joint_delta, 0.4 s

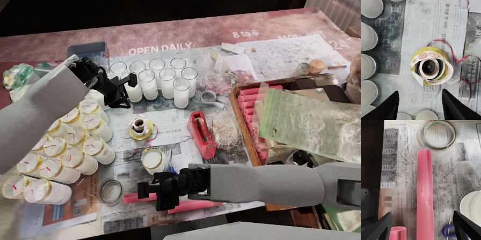R joints -25 -35 78 120 -18 -53 16, 254 123 128, 2 59 -80, 100 -3 1, 70. L joints 49 50 -61 -90 5 34 68, 604 194 210, 3 -37 -93, -100 -9 0, 48. Torso joints -184. Base. Head -10 62. Camera 172 48 802, 47 -8 -88, -16 -99 0

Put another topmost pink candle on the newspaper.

done
